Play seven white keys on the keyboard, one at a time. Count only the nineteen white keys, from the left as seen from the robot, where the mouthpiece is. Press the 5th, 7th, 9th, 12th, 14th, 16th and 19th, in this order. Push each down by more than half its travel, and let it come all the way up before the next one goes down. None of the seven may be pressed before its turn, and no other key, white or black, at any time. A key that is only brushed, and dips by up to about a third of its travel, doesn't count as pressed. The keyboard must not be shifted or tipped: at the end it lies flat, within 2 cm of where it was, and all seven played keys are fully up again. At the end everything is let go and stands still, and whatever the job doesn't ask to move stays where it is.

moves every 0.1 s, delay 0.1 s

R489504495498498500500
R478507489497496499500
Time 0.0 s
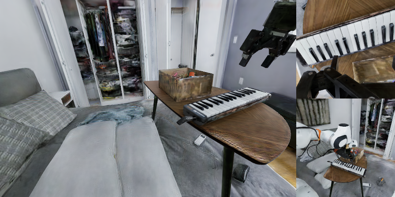C525 R586527358485596522402489482087e623445228

R466512483495494499500
R459515479493493499500
R459516477492493499500
R459518477492493499500
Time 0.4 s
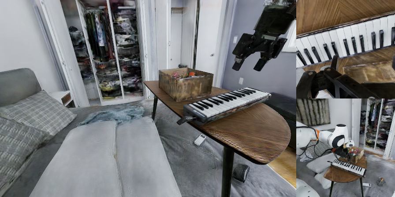C525 R576530353486597517404490474087e623445230

R459519477492494499500
R461518478492494500500
R461520479491494500500
R462522479491494500500
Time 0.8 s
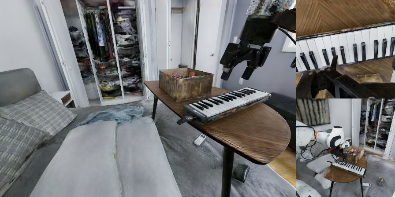C525 R565536347486598510406490467087e621444234

R463522481491494499500
R466522484492494499500
R470520487493495499500
R474518491494496500500
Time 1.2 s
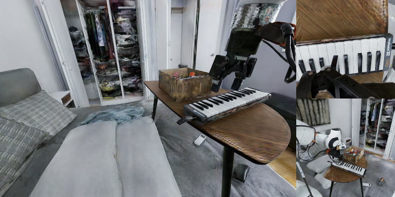C525 R556544341487599502408489461087e619442240

R478515493495497500500
R483510496496498501500
R485509498497498501500
R487507500498499502500
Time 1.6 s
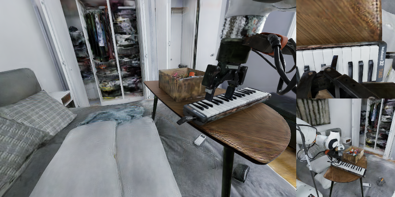C525 R552549339489599497410489459087e617441244

R488507500498499502500
R488507500498498502500
R488507500499498502500
R488507500499497502500
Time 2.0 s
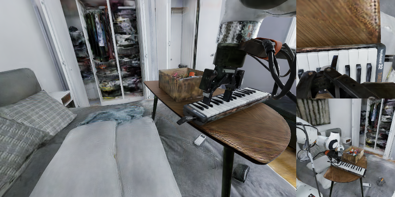C525 R550551338489599495410488459087e616441246

R489506500499498502500
R491503501
R492501502
R493499502
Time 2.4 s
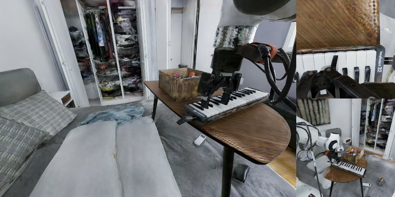C525 R549553338489599494410488458087e615441248

R493498502
R494498502
R494498502
R495498501
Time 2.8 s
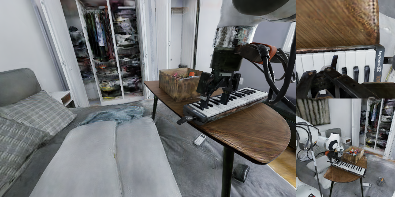C525 R548553338488599494410487458087e615441248

R497499501
hold
hold
hold
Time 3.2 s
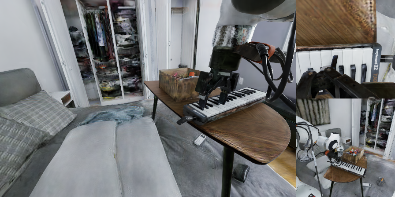C525 R547552338487599494411486457087e614441249

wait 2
R505507503
R510513506
R510513505
R508511502
R506508499
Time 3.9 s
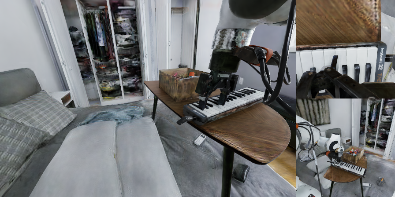C525 R548554340487599494411486457087e614441250

R505504498
R504503498
R504502497
R504506497
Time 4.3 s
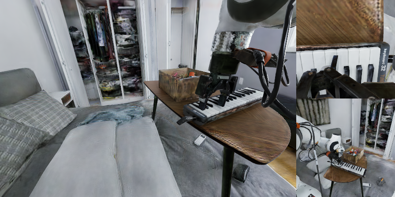C525 R549556340488599494411486457087e613441251

R504510497
R503511498
R501510498
R500509499
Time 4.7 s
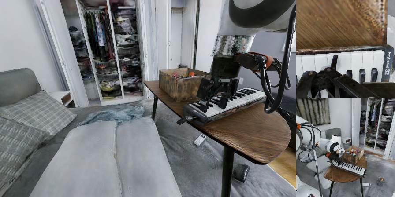C525 R550558340487599494411486457087e613441251

R499508499
R499508499
R499507499
R499489499
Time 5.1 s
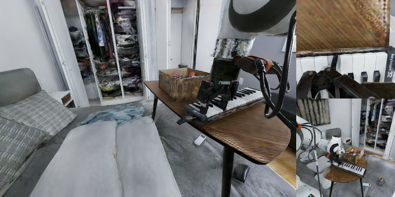C525 R550560340487599495411486457087e613441251

R499473499
R511472504
R523474508
R529489509
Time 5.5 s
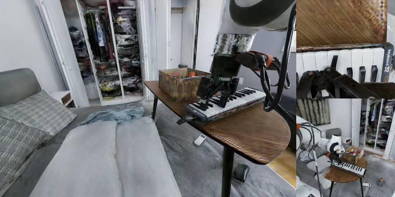C525 R551555342486599495411485457087e614441250

R530502508
R521506503498499497500
R513506499498499497500
R507504497499499497500
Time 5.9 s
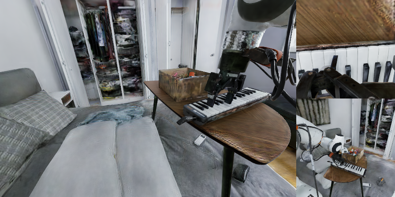C525 R557555344485599495411484458087e615441250

R505502498499499497500
R504501498
R504501499
R504505499
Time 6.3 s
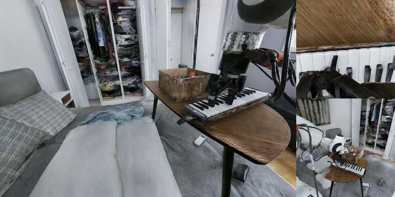C525 R557556344485599495411485458087e615441250

R503509498
R502510498
R501511499
R500509501
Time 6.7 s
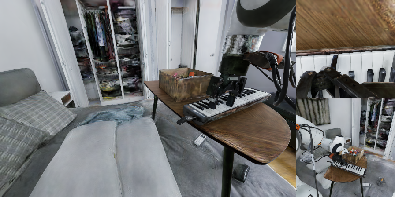C525 R558558343487599493411486457087e614441251

R500508502
R499508502
R499507502
R499490502
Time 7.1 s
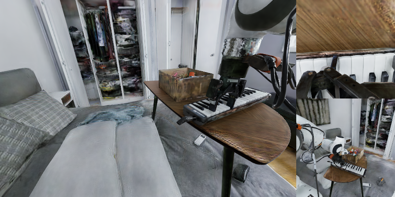C525 R559560343488599492411486458087e614441252

R499473502
R511472508
R523474512
R528489513
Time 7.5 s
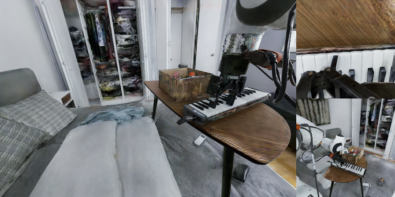C525 R560555345488599494411486457087e615441251

R528502511
R518506506
R509505502
R503504501
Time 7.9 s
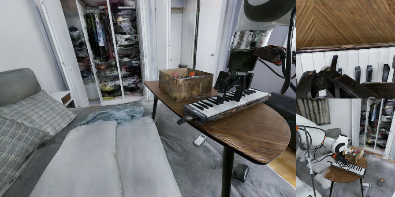C525 R566555348487599494411486458087e616441250

R501502501
hold
hold
R501505501
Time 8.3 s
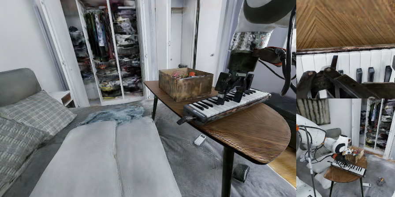C525 R567556347487599493411486458087e616441251

R500509501
R500511501
R500512502
R499510502
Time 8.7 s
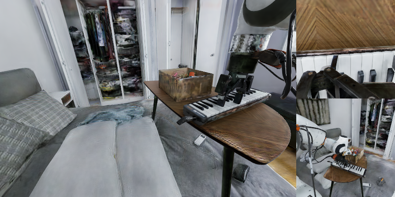C525 R567558347488599493411486457087e615441252

R499508502
R499507502
R498507502
R498489502
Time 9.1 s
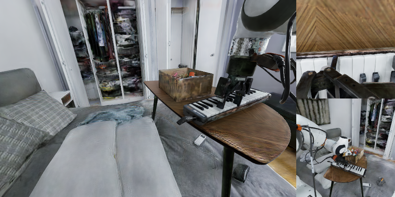C525 R567560347488599493411486457087e615441252

R498473501
R512472508
R524474511
R533482513
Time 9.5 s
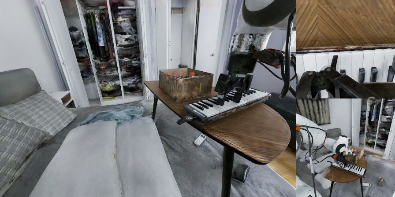C525 R569555350488599495411487457087e615441251

R527488509
R521496507
R515501505
R513504505
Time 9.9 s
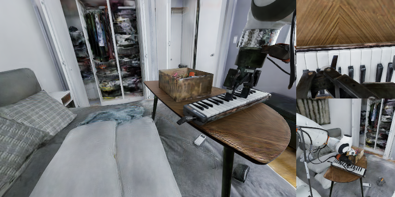C525 R577554353487599495411487457087e617441251

R512506505
R509505504
R505503503
R502501503
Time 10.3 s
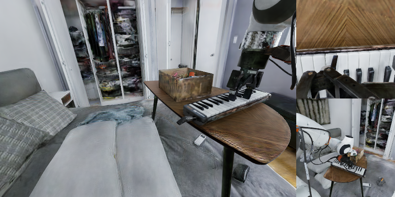C525 R579556353488599494411486457087e616441252

R501500503
R500500503
R500500503
R500503503
R500506503
R500508503
R500510502
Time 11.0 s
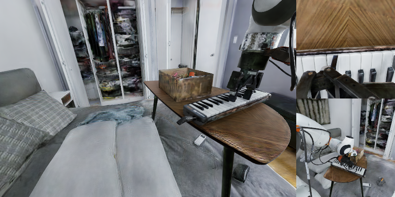C525 R580557353488599494411486457087e616441253

R499510501
R499509500
R499506500
R499504499
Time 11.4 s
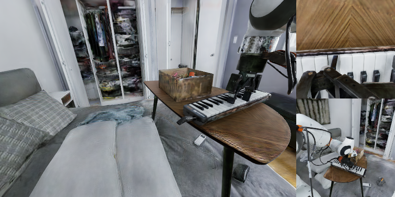C525 R580559354488599494411487457087e615441255

R499503499
R499502498
R499502498
R499502498
R499502498
R499502498
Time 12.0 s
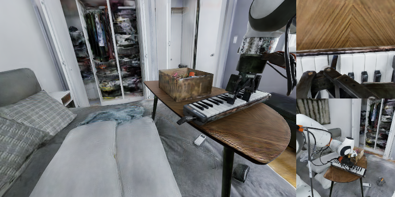C525 R580559354488599494411487457087e615441255

R499501498
R499501498
R499501498
R499501498
R499501498
R499487498
R498473498
R510473504
R522473509
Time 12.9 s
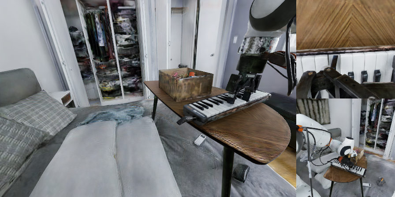C525 R580558355488599495411487457087e616441254

R527486511
R528498511
R519500507
R510500505
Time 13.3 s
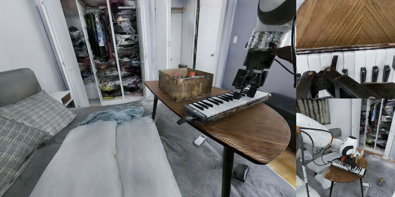C525 R587556357486599496411485458087e617441253

R504498504
R502496504
R502495505
R502495505
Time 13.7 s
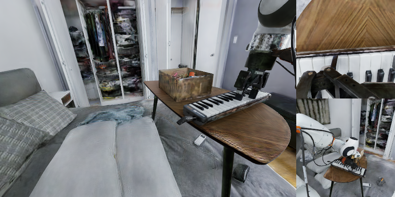C525 R588557357486599495411485458087e617441254

R501499505
R502505503
R502508501
R502510501
